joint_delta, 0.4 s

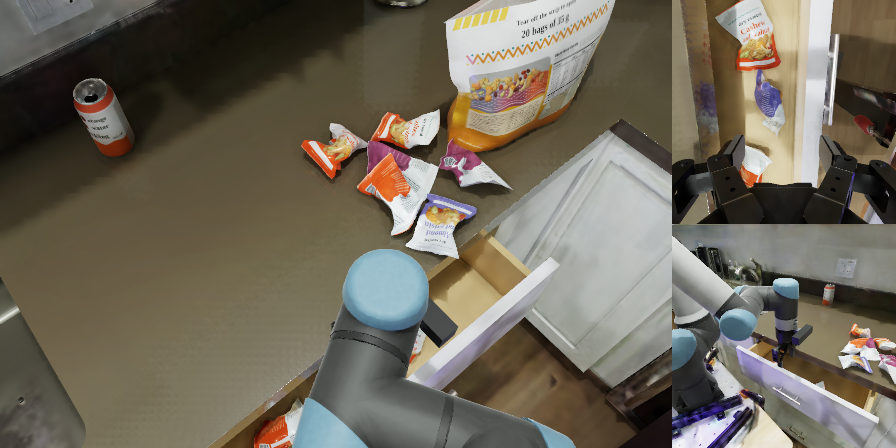R joints -228 -98 144 -136 -90 31, 308 -141 -9, 0 0 -100, -98 -19 0, 67. Camera 137 1 746, 46 -24 -85, -48 -88 -1

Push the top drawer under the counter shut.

R390429440654552460508
